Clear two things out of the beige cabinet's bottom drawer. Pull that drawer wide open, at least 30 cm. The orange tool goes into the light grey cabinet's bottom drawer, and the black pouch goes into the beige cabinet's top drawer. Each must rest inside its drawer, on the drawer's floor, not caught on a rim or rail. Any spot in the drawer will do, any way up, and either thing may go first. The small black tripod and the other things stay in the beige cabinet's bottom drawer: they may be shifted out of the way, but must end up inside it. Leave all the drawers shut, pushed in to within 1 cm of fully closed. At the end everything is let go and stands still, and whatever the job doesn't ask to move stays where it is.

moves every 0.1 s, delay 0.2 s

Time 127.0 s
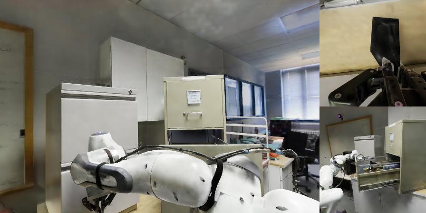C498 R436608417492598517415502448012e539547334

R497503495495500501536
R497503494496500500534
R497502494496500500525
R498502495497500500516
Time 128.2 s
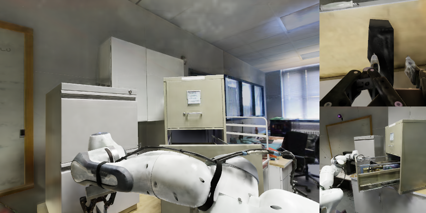C498 R435609416492599514415500448048e539549336

R501494500
R501487499
R503473497
R505461496
R508450494
R510444493501500501500
R514439488505500503500
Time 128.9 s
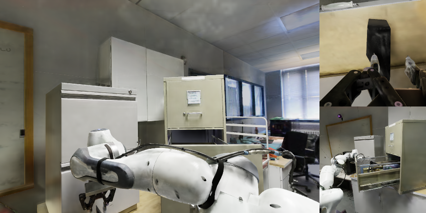C498 R435602414491599513415500448048e540547336

R519436484508500504500
R519455483507500503500
R515475486504500502500
R513495494
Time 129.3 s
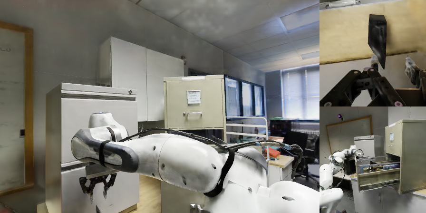C498 R436585412489598519415500448048e542541333

R512505503
R510506507
R508503505
R508502502
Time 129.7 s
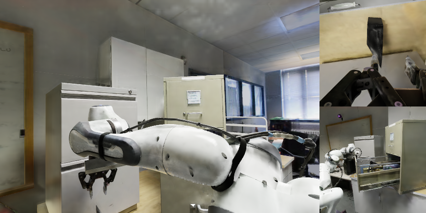C498 R438581409487597520414500449048e544535326

R509502501
R508504502
R507505504
R504504503
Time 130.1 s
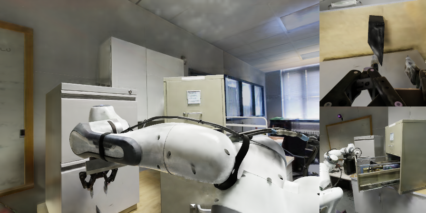C498 R439580409487597522415500448048e544534324

R501503502
hold
R497499499
R497499500
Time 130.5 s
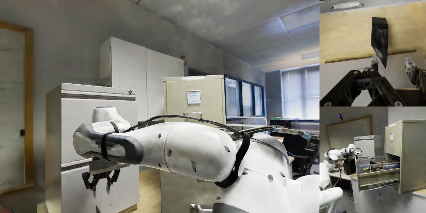C498 R441582410487597521415500448048e545533324

R498499501
R498499501
R498499501
R498499501
R498499501
R498499501
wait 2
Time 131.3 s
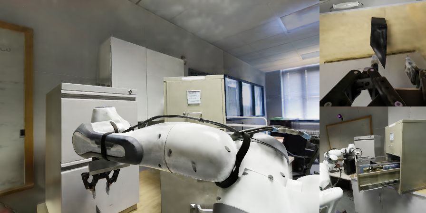C498 R440581409487597521415500447048e545533324

R500501502
R500502502
R500502501
R500502500
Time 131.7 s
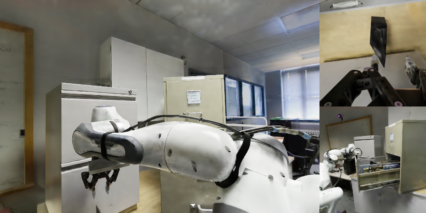C498 R440581409487597521415500447048e545533324

R499502499
R499502499
hold
hold
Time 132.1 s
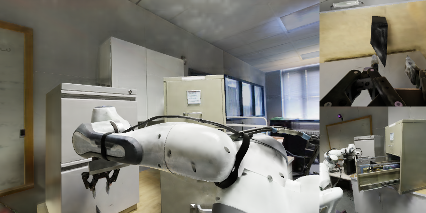C498 R440581410487597521415500447048e545533324

hold
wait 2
R504500496498501499500e501498501
R511503488495503496500e503496502
R523504478492507492500e506492504
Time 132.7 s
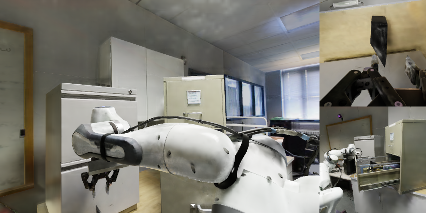C498 R440582410487597521415500448048e544534324

R537502466490512487500e511486506
R550493455488516483500e516479507
R561480447489520480500e521474508
R571464444491522479500e525470507
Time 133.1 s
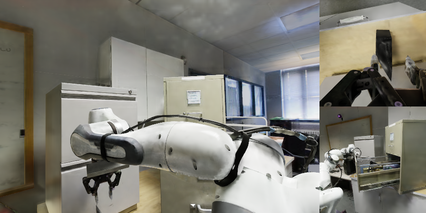C498 R447585404499599515411506455048e545532326

R578450445495524478500e528468505
R583438447500526478500e530467503
R584431452505526478500e531468501
R581428457509525480500e530471498
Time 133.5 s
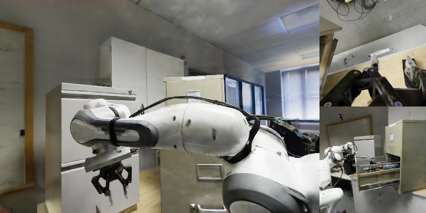C498 R468575390525597506406525477048e551526328

R575431463512523483500e528474496
R565439469513520486500e525477494
R552451475512516489500e521482494
R535469481508510492500e514488495
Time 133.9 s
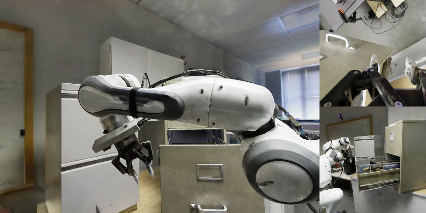C498 R493552379545589505411545507048e559518329

R519487487504505495500e507494496
R507499491501501496500
R502505493500499497500
R500507494499498497500
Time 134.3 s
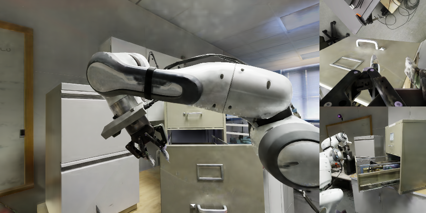C498 R504540375551586507416549523048e564514328

R499507494499497497500
R499507493499497497500
R499507494499497497500
R500505496499498498500
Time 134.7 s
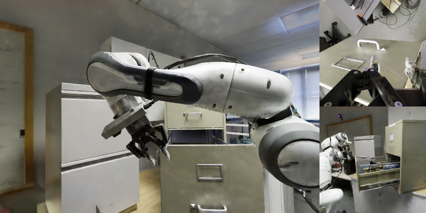C498 R505540374552585507416549524048e564514328

R501502498
hold
hold
R501498500
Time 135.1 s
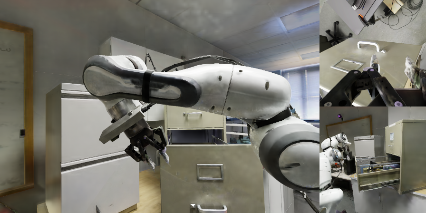C498 R504542373554584507417551523048e563514327

R501499500
R501499501
R501499501
hold
hold
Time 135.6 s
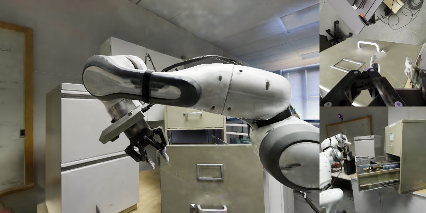C498 R504542373554584507417551522048e563514327

hold
hold
R502500501500496499500
R503501502499492498500
R505503506499485497500
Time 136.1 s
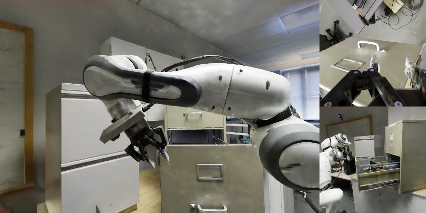C498 R505541373554584507417551521048e564514327

R506505508498480496500
R506507510498476496500
R506508510498474495500
R507508510497473495500
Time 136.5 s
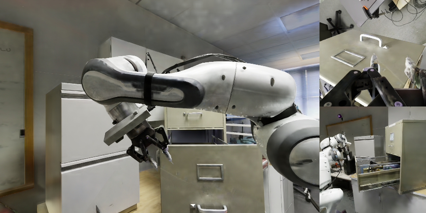C498 R506541375556582513417556509048e566512325

R508508510497472495500
R508509510497472496500
R508509510497472496500
R508509509497472496500
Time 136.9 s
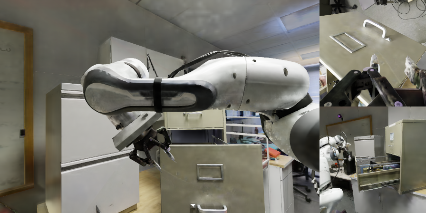C498 R508542378557578525422561486048e572508323

R508509509498472496500
R506507506499480498500
R505507505499481498500
R504507506498481498500
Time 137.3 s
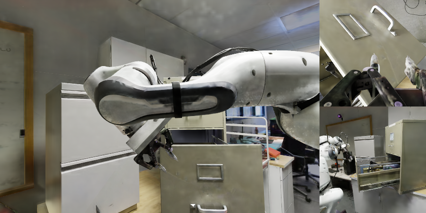C498 R511544381554576537432565465048e581503321

R502506507499481499500
R502506507499481499500
R502506506499480499500
R502505505499481499500
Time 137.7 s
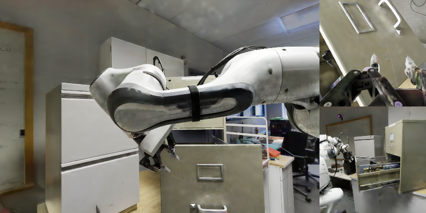C498 R513545383550575544442567453048e589500320

R500504503500486500500
R498503501500491501500
R496502500500495502500
R494502500501497502500
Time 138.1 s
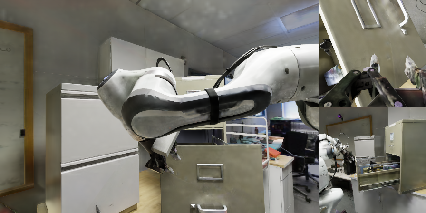C498 R515546384545574550453567443048e596499320

R492501501501497502500
R492501501501498502500
R494500500
R496500500
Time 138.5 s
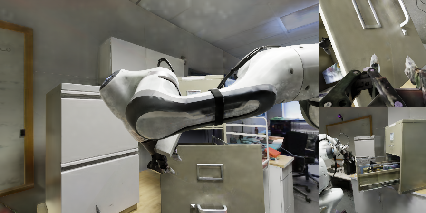C498 R514547384544574551453567442048e597498320

R498500501
hold
hold
R501500503
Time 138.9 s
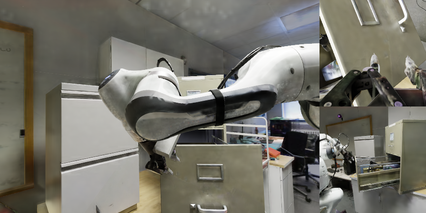C498 R513547384543574552454567442048e597498320

R501500505
R502500508500499500500
R502500511
R503500514
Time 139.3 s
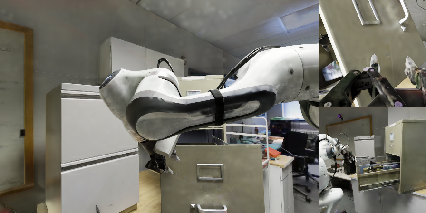C498 R513547385543574551453567442048e597498320

R503500518501498500500
R504500522
R505500526
R506500532501497498500
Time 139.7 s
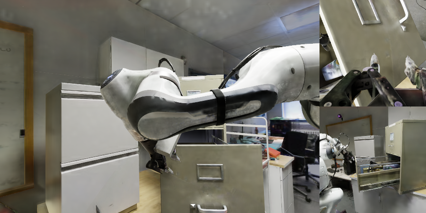C498 R513547385542575552453566442048e598498320

R507500538501497498500
R509501545502496498500
R511501551502495498500
R513501559503494498500
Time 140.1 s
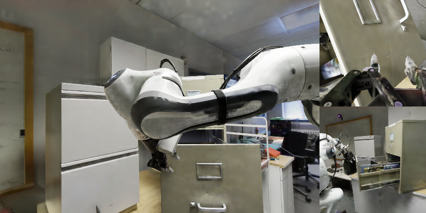C498 R514546388540575552454566440048e599498320

R515501563503493498500
R517501566503493497500
R518501567503493497500
R519501566503493497500
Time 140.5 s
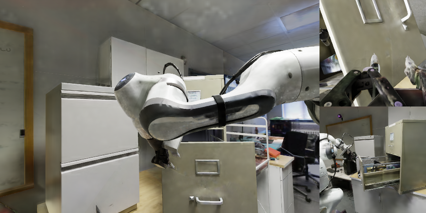C498 R515547399537574555457567439048e601498322

R520501565503494497500
R521501564503494497500
R522501563503494497500
R523500563503494497500
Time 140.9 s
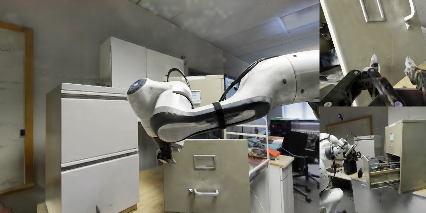C498 R518547413533573560462568437048e604498323

R524500563503494497500
R524500563503495497500
R525500563503495496500
R525500563503495496500
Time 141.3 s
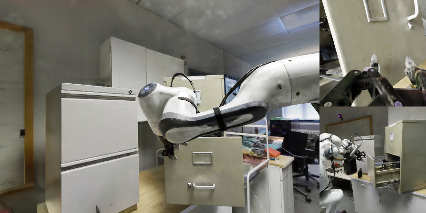C498 R520547427528572563467569436048e606498324

R525499563503495496500
R524499564503495496500
R524499565503495496500
R524499566503496496500
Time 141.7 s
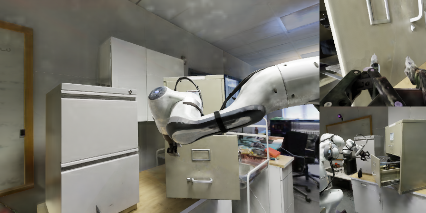C498 R524547439524571566473570434048e607498326

R524499567504496496500
R524499568504496496500
R523498568504497495500
R523498568504497495500
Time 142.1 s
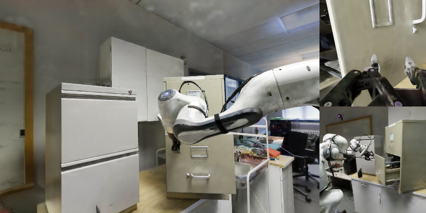C498 R527547452518570569478571433048e607498328

R522497568504497496500
R521496568504497496500
R521496569503497496500
R521495568503498496500
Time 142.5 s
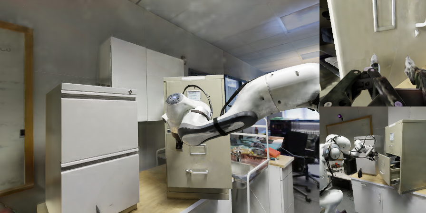C498 R531548466514568572484573434048e605499330

R520495567503498496500
R519495563504499496500
R518494559504500496500
R516494552504501497500
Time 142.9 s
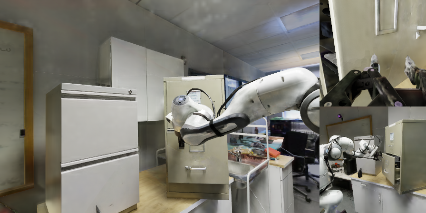C498 R534549478509568573489573433048e601500333

R513494546503502497500
R512494542503502497500
R511494540503502497500
R511494540503501497500
